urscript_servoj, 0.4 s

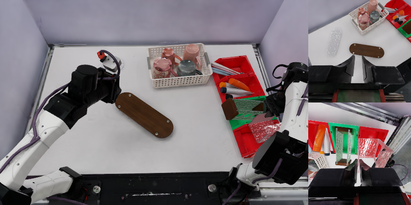R joints -28 83 80 -75 10 48, 233 -430 182, 11 -25 -96, -97 -24 -5, 4. L joints -30 64 64 -29 0 -1, 300 134 265, 76 -43 -49, -49 -87 1, 26. Camera -173 2 946, 52 -1 -86, -1 -100 0
servoj([-0.4823, 1.4420, 1.3983, -1.3077, 0.1729, 0.8415]) # right
rq_move(244) # right
servoj([-0.5216, 1.1205, 1.1196, -0.5115, -0.0053, -0.0120]) # left
rq_move(182) # left

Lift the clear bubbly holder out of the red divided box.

servoj([-0.2851, 1.4401, 1.4684, -1.3344, 0.2626, 0.6542]) # right
rq_move(255) # right
rq_move(184) # left
